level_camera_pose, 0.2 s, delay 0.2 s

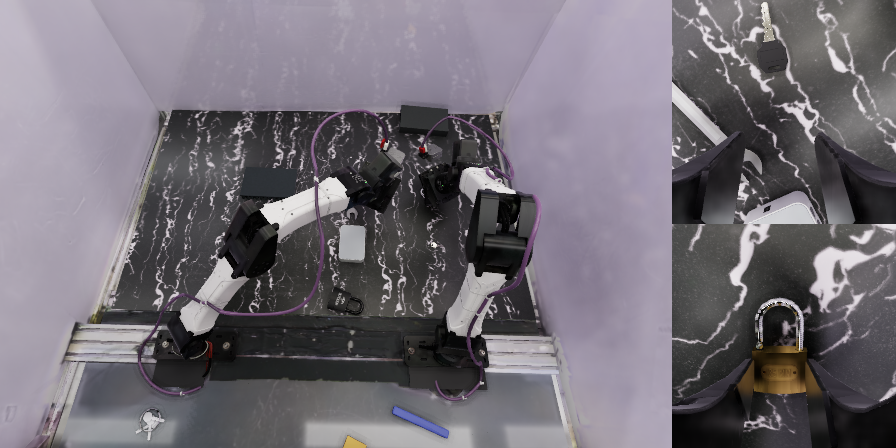R 280 908 553, -26 86 44, 87 1 49, 36. L 101 857 526, 28 76 58, 86 7 -51, 51. Camera 929, 0 89 46, 100 0 0
R570727388474586544587501549036 L525714382528576558586507449051

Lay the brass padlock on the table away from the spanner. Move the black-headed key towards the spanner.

R570727388474586544587501549060 L520713365527587541561518423062
